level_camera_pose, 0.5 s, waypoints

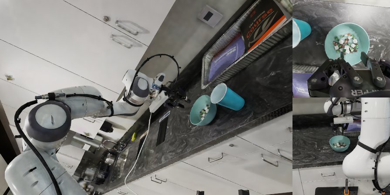R -293 387 801, 0 100 3, -93 -1 37, 49. Camera 541, -40 21 89, 47 88 0
R427597450500600503407499537049

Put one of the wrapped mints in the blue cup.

R431600456500600500406500534050
